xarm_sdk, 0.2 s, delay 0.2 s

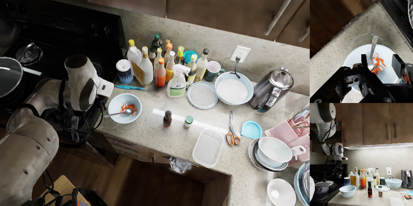R 502 305 166, -1 0 -100, 31 95 -1, 45. Camera 355 -148 1011, 34 29 -89, 64 -77 0
arm.set_servo_cartesian([501.7, 304.6, 166.3, -179.7, -0.6, 162.2])
arm.set_gripper_position(429)

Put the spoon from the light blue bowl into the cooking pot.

arm.set_servo_cartesian([511.3, 315.6, 151.2, -179.8, 0.2, 161.5])
arm.set_gripper_position(431)
